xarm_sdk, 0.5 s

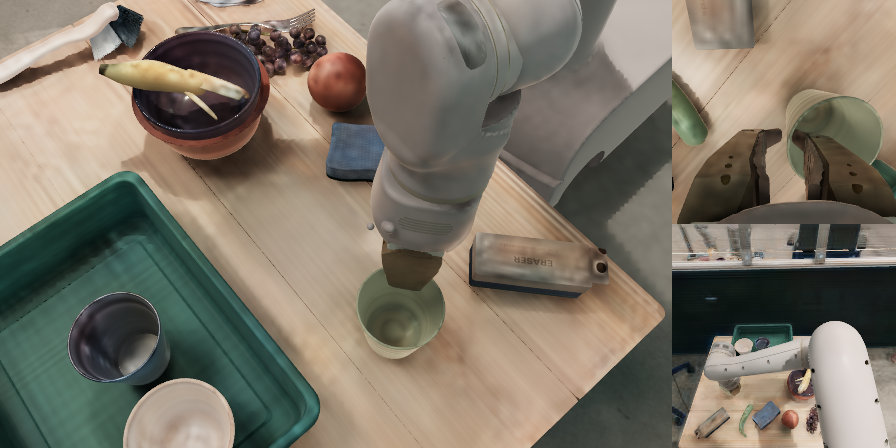R 534 196 73, 11 9 -99, 77 62 15, 31. Camera 731 315 597, -30 -34 -89, -74 67 0
arm.set_servo_cartesian([533.7, 195.8, 72.7, 171.5, -0.1, 129.1])
arm.set_gripper_position(171)

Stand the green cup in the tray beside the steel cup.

arm.set_servo_cartesian([534.7, 198.0, 71.5, 171.1, -0.4, 129.0])
arm.set_gripper_position(0)
